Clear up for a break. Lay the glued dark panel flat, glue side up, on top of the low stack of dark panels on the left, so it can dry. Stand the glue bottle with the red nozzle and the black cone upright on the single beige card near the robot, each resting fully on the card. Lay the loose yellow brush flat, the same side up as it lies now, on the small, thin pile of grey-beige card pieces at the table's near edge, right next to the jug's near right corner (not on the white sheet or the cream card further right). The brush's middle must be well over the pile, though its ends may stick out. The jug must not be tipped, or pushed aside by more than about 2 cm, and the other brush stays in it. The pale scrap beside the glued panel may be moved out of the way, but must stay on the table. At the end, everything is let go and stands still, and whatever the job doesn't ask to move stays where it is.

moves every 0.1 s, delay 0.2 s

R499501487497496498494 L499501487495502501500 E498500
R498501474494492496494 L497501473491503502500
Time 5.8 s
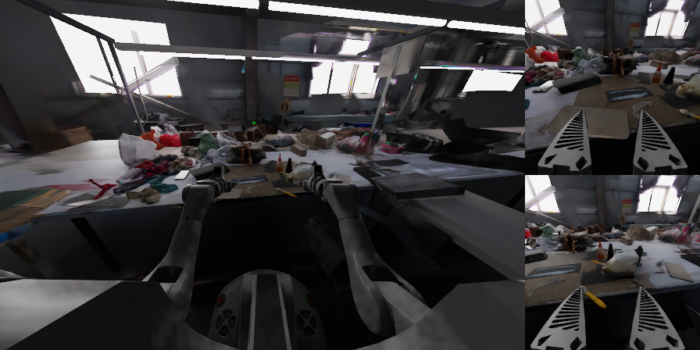C527 R560614442498541591600500502119e553595286 L448616442502543590600499499119e435595285 E500527

R497504456489486494488 L495499455486506503500
R498505444486482492488 L495500444485508503500
R504503463491489493488 L494497464488504503500
R504503459491488493488 L493500458484504504500e406441511
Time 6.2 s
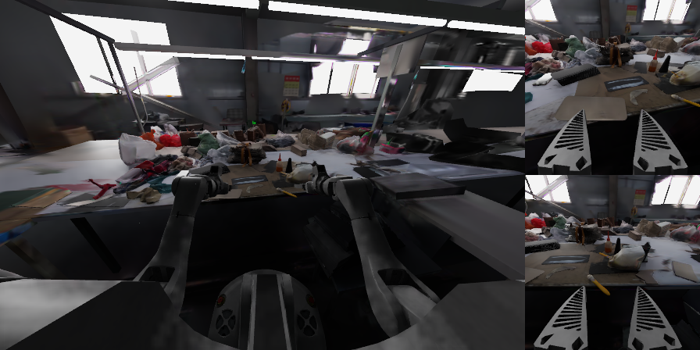C527 R558614430487551585598496517106e562596284 L447617429506556583600500492119e430593285 E500527

R496504442486482492488 L487501440477506507500e395416516
R502504431484479489488 L479501413468509509500e377371515
R506503419481476486488e629421496 L471502387461511511500e372326512
R511503402477472483488e623405495 L457504363454511513500e381303508
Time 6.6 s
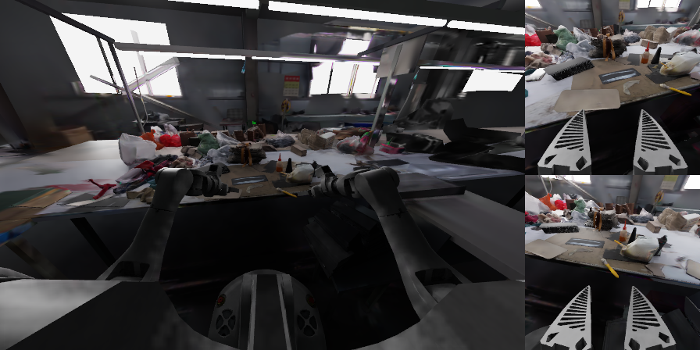C527 R556614414476561575593493536086e582592283 L452616421512562578599500485119e415586286 E500527

R516503391475470481488e608395494 L437511340446508515500e398291503
R524501392476471481488e585396493 L420518328441505516500e417293499
R526496403478474482488e557409494 L404520322438501518500e436302494
R521489434486481486488e529436499 L391516334442495517500e453326488
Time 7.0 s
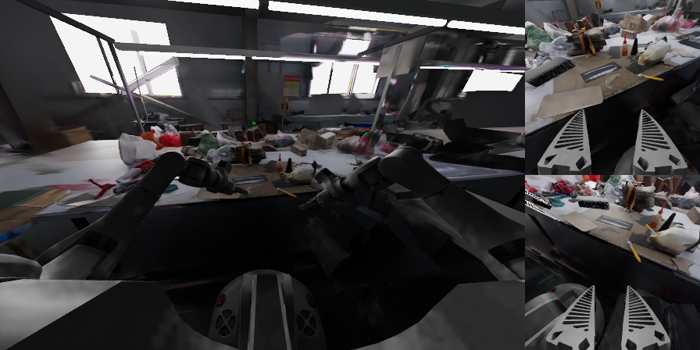C527 R551618384465580548574493566066e612572283 L466612410523570567593504465119e398564293 E500527

R511485457491485490488 L384507352448489515500e467358480
R505489471494489494491 L391498381458485511500e475395474
R503486484497492496495 L411490414470484506500e482428473
R502494492499496498500 L442483455485488503500e488458478
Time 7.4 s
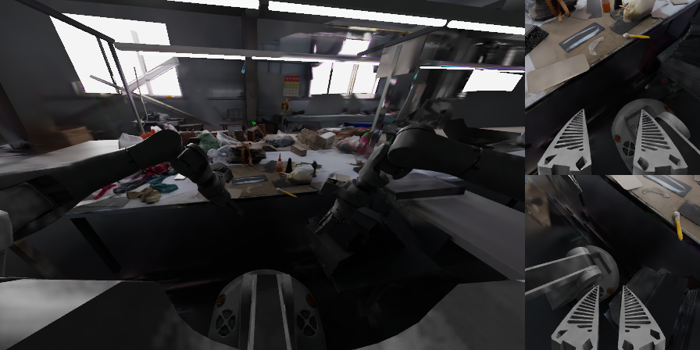C527 R556618354470594518552500585047e625548282 L458620379516592536588503453119e388530297 E500527

R501495500 L477479499499495501500
R501498502 L497492504
R499498502
R499498502
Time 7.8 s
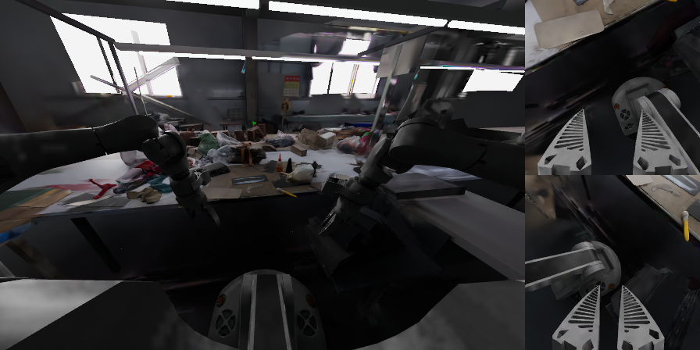C527 R557616351472595514548501588044e626544283 L440617363509598519593499463119e384514291 E500527

R499498501
hold
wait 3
E499589
E499589
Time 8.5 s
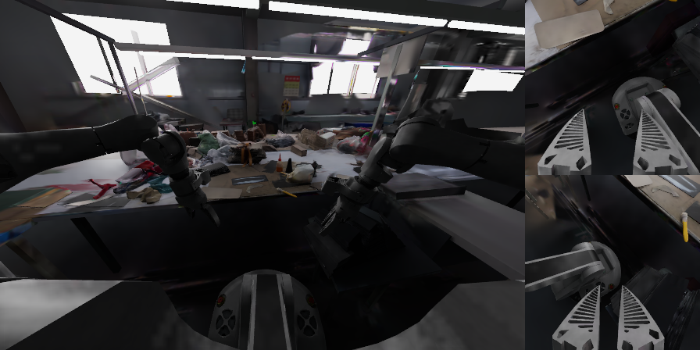C527 R557616351471595515548501588044e626544283 L440617363509598518593499463119e384514291 E500529

E500549
E500509
hold
hold
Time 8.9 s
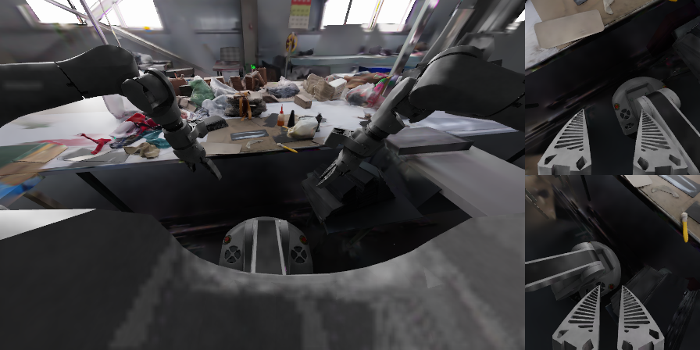C544 R559606350471595515547501588044e629534282 L442607361509598518593499464119e387505290 E500544

B504502498
B509503496
B514505494
B518506494
B520507494
B521508494
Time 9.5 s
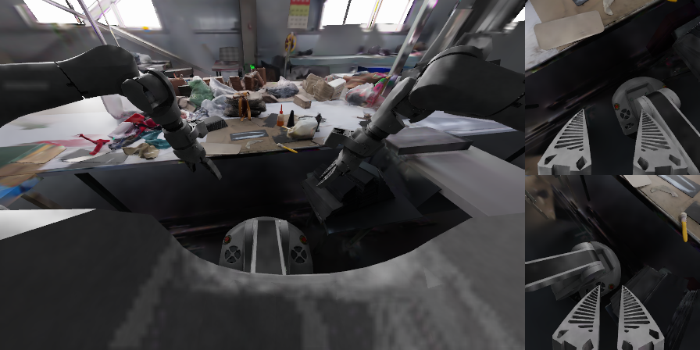C544 R559606351471595515547501588044e629534283 L442607362509598518593499464119e387505290 E500544

B521508494
B521508494
B521508494
B521508494
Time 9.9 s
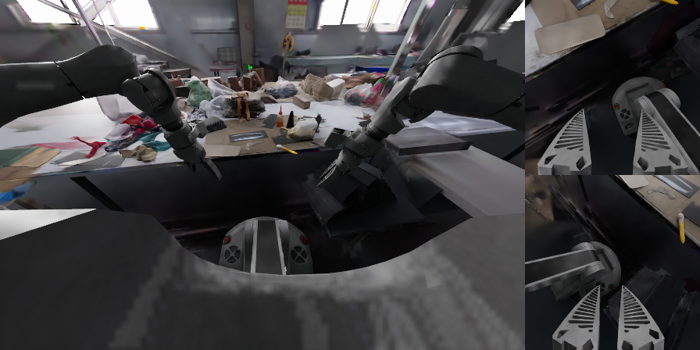C543 R561607352472595515548501588044e629535283 L444608365509598518593499463119e388506294 E500544

B521508494
B521508493
B521508493
B521508494
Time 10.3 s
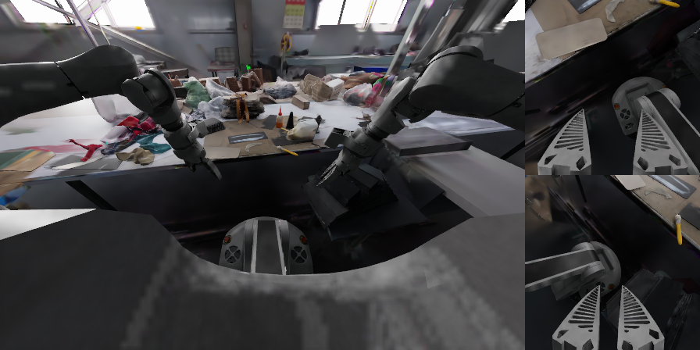C544 R560609351472595515548501587044e628537282 L442610364509598518593499462119e386508293 E500544

B521508494
B521508494
B521507494
B521507494
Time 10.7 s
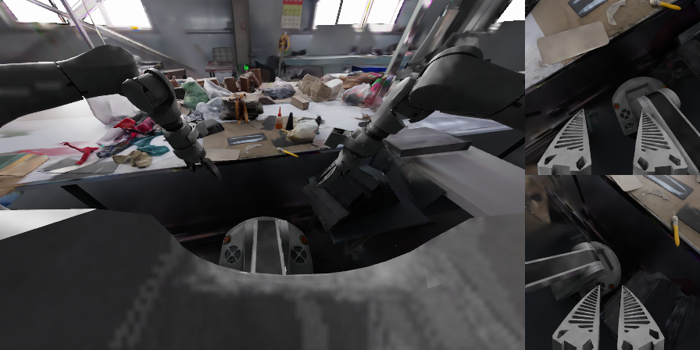C544 R557607352472595515548500588044e625535283 L440607365509598518593499462119e384505294 E500544

B521507494
B521508494
B521508494
B521508493
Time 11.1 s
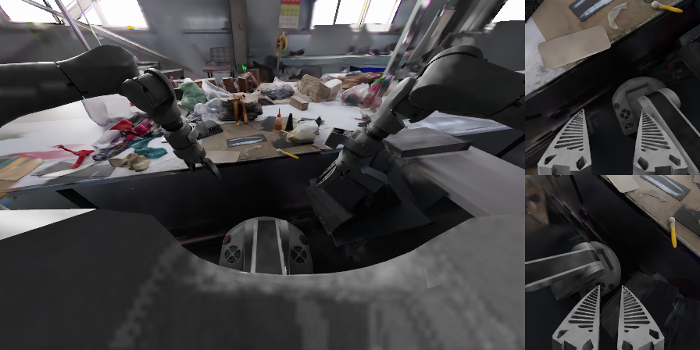C544 R559611352471595515548500588044e628539283 L442612364509598518593499463119e386509293 E500544

B521508493
B521508494
B521508494
B521508494
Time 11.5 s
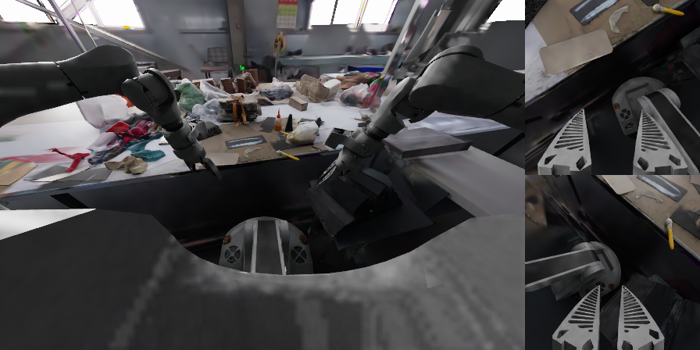C544 R557607353471595514546500589044e627535286 L440608363508598518594499465119e386506291 E500544

B521508494
B521508494
B521508494
B521508494
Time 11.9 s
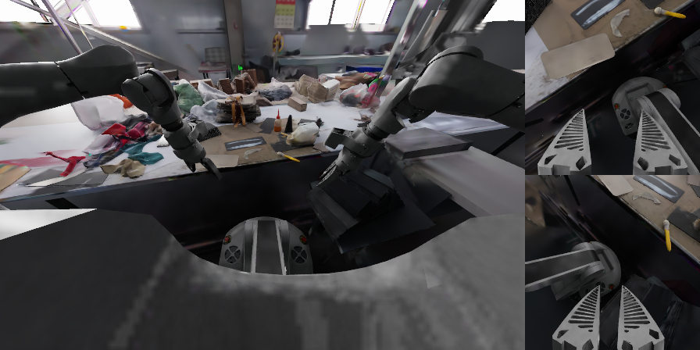C544 R559608352472595515548500588044e628535283 L442608365509598518593499463119e386506294 E500544

B521508494
B521508494
B521508494
B521508494
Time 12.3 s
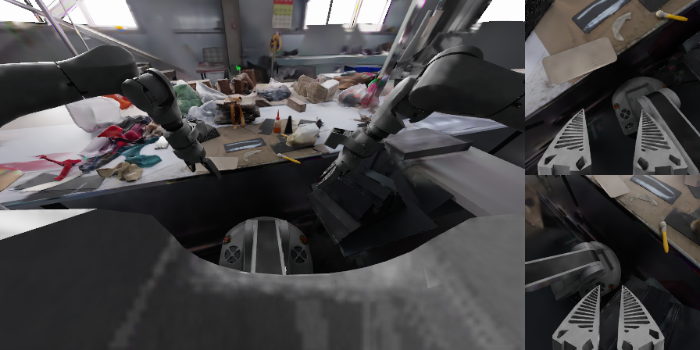C544 R559610349472595515549500587044e627538280 L442611363509598518592499462119e386509293 E500544

B521508493
B521508493
B521508494
B521508494
